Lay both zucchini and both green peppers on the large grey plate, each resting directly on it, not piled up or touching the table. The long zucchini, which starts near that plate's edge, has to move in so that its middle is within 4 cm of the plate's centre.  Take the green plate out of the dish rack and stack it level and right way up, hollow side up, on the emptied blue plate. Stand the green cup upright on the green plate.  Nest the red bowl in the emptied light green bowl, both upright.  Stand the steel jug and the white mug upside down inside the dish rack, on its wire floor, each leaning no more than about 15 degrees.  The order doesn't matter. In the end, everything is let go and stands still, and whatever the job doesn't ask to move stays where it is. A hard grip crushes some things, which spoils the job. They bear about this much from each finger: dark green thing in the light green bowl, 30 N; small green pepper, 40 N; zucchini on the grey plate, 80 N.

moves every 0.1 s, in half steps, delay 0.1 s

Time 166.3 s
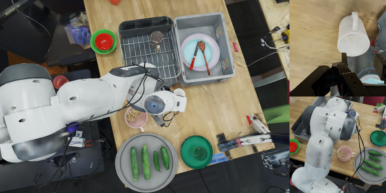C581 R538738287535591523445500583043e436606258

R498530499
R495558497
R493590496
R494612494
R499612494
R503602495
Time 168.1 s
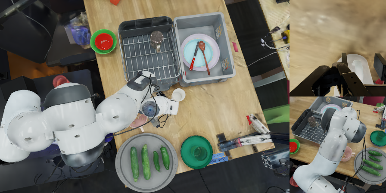C581 R535768285533592522445500583043e453624251

R518506505
R516504505
R514504504
R512504503
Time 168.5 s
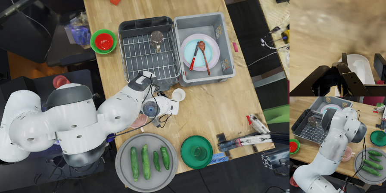C581 R536769286534591523445500583043e454625250

R511506502502500497460
R507506500501500498460
R503504499501500498460
R502502501500500500469
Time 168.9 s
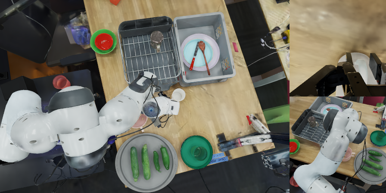C581 R537769286535591524445499583021e455626249

R501498503500500500479
R499498502500500500489
R499498502500500500493
R499498502500500500493
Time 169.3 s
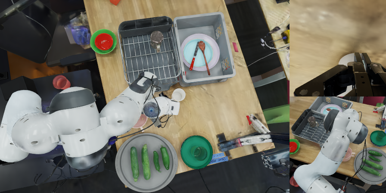C581 R538769286535591524444499583006e454626249

R497498501500500500493
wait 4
R498474499
R498450499
R498416499
R491390499
R481394500
R475406498498502506493e429416538
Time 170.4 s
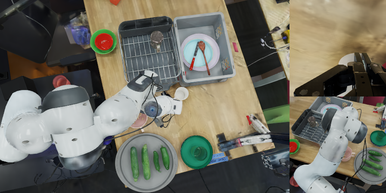C581 R541758287538589525444501583006e451621250

R470438495497504508493e444438536
R470466495499504509493
R471484498502506508493
R474494496502506508493
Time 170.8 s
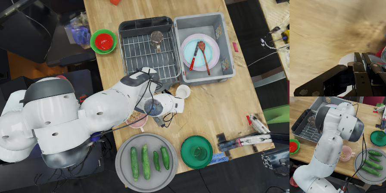C581 R540751287537590524442502582006e446614252

R477496495502506508493
R480494494502506508493
R485490498501506506493
R490490501
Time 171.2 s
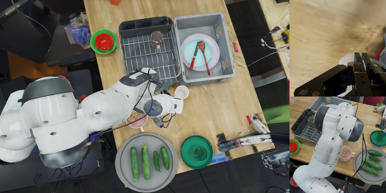C581 R538752286535590524444500583006e445613252

R493492503
R494498501
hold
R501504498
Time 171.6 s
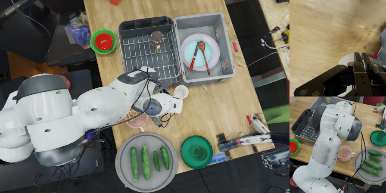C581 R537750286535591523445500584006e443612254

R503504499
R504502500
R503502502
R503502502
R503502502
R503502502
R503502502
R504490498502502504493
R504478493503506507493
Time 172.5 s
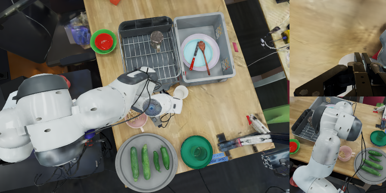C581 R537750286535591523445499584006e443611254

R507470481510520518493
R511462471517532530493
R514464464521544542493
R514470459524550548493
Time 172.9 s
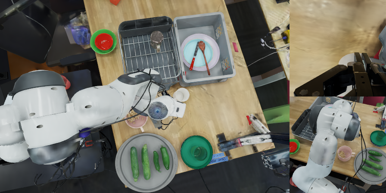C581 R537747282525593526458486590006e440609255

R513482456524554551493
R513492456523556553493
R513502456522556554493
R518508457524556555493
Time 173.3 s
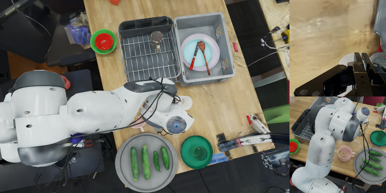C581 R537742276508593535492465593006e440609254

R520514458524556555493
R523518456526556557493
R525518457526556557493
R527518458527558558493
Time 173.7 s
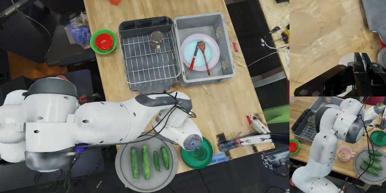C581 R537742272494589545524458587006e444613251

R528518459527558558493
R528516459528560556493
R528516459530560557493
R527514458530558557493
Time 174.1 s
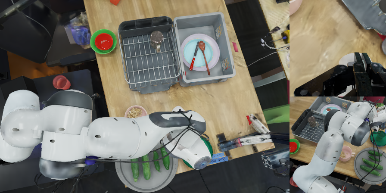C581 R538741266485577562564460566006e451621244

R526514455529558559494
R527514453529558559494
R527518451529560559493
R526520448529560559494
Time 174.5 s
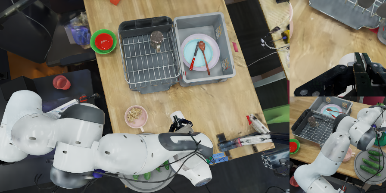C581 R540741260486563576589475538006e455629236

R523530448527554555494
R522538450526548549493
R518548464520534536493
R516556475513522525494
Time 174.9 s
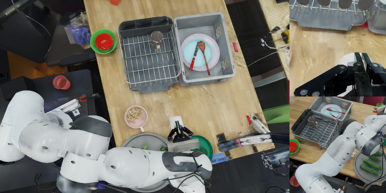C581 R541744253492551586599494512006e457637229

R513544487509512515494
R513528494505508510494
R511516493505506508493
R511508493504506505493
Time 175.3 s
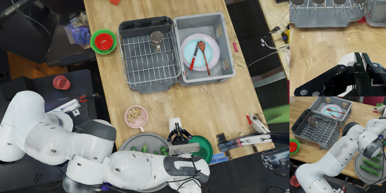C581 R542748253493549587600499509006e459642227

R509508494504504505494
R507510493504504505493
R506524494505504503493
R504538493
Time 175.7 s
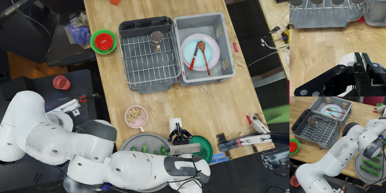C581 R543749252493548587600500508006e459643227

R503540495
R504538498
R506528499
R506522499
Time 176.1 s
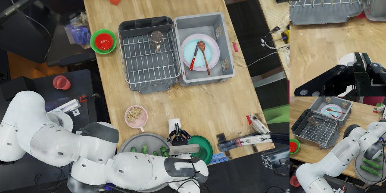C581 R542754252493547588600502507006e460647226

R507512497
R507508497
R505504496499500497540
R504502498499500497540
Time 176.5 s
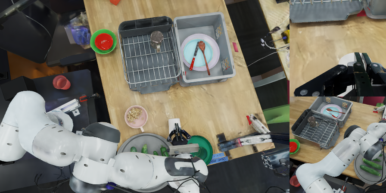C581 R543756252493547588600502507007e461649226

R502502497499500497539
R502502497499500497529
R499504497499500497519
R499504497499500497510
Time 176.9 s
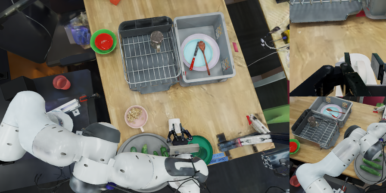C581 R543756252493547588600501507045e461649225

R499504497
R500504500
R500504500
R500504500
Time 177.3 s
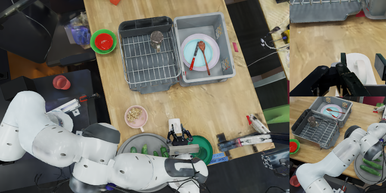C581 R543756252494546588600501507045e461649225

R500504500
R498504499
hold
hold
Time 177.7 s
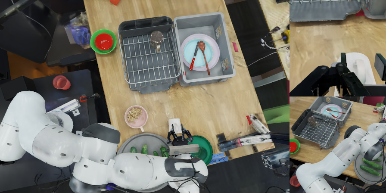C581 R543756252494547588600500507045e461649225

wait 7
R497500498484500499500
R498498496469500500500
R495492497443498497500
R492482497421498497500
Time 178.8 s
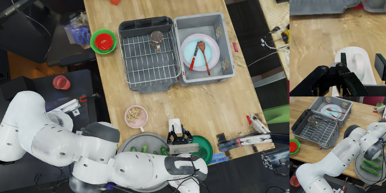C581 R545759250496556583600498506045e460645230

R488472497404500498500
R483468494395502497500
R475468491393504496500
R471470486394506495500
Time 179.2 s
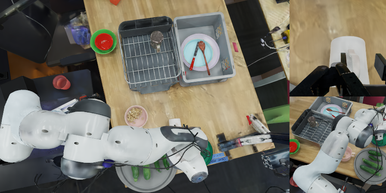C581 R547758250497590544600499509045e456631248

R470474481396506496500
R473478478397506494500
R480480475397506491500
R487480475396506488500
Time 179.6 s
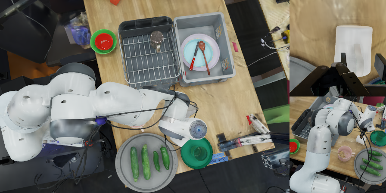C581 R544756249499600491599502510045e449625272

R498484473394506487500
R509486470391506485500
R515488469394504485500
R522484469398504485500
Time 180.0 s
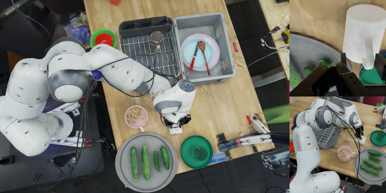C581 R540755248502586449600503509045e443632293

R530480474416502487500
R534478479432502488500
R534476484454502490500
R529474488472502492500
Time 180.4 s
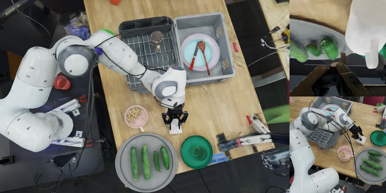C581 R541757245506559419600503509045e439650309

R524470492484504492500
R518468497490504494500
R513470501492504495500
R511474505493504496500
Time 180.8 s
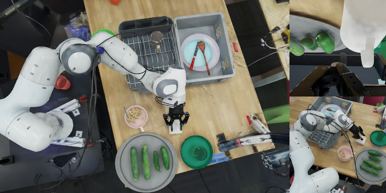C581 R543755243507555417600501509045e439655311

R508482505495504497500
R505490503
hold
hold
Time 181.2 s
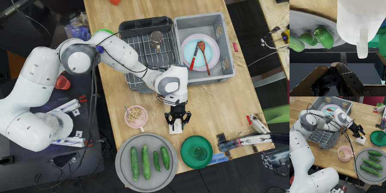C581 R544753244506553416600500507045e439655311

hold
hold
hold
hold
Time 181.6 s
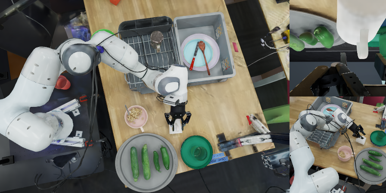C581 R544753244506552415600500507045e439656311

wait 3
R498508503
R498516503
R498522503
R500526504
R500524504
R500520504
R500516504
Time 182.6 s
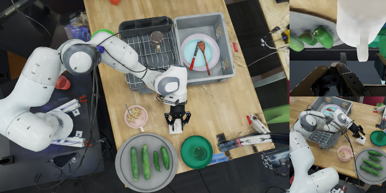C581 R544754244506551414600500508045e439657311

R500514504
R498514506504500500460
R500514504504500500460
R500514504504500500460
